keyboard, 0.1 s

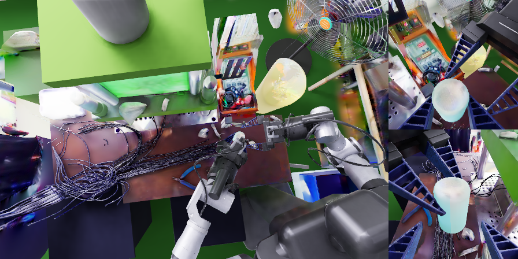R 199 982 72, -92 36 -14, -15 0 99, 75. L 172 959 67, 43 54 73, 86 0 -51, 41. Camera 1316, 0 99 10, 100 0 0

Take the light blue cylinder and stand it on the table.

R> a3 f2 x1 L> x41
